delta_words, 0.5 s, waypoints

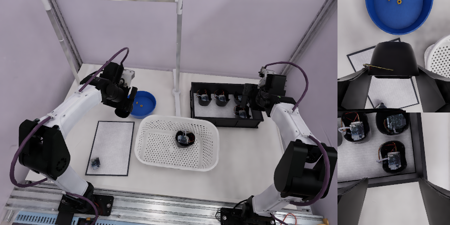R 385 706 532, 11 69 71, 99 0 -16, 78. L -173 713 515, 17 86 49, 95 -1 -32, 67. Camera 874, 2 83 56, 100 -3 0

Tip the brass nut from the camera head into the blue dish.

R right 0 close 1 L right 67 down 6 away 121 tipaway 29 cw 2 tipright 10 close 12
